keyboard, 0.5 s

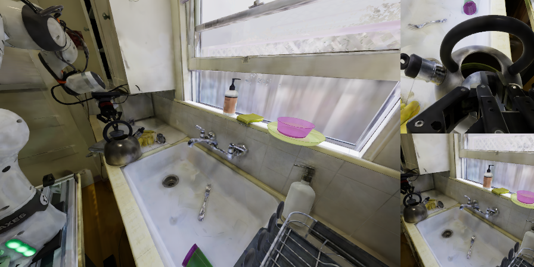R -491 306 678, 55 59 -59, -69 -8 -72, 16. Camera 500, 1 46 89, 100 -1 0

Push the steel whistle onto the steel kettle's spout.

> d33 f6 s25 i3 e1 j3 x15
